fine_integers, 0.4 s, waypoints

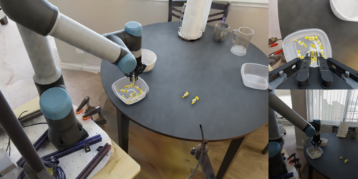R 414 -10 101, 0 0 -100, 91 -42 0, 15. Camera -208 -646 916, 49 50 -71, 71 -70 0
41390,-995,10144,26514,16843,15,1462

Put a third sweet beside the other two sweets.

48896,-13517,9836,30133,8971,22,0
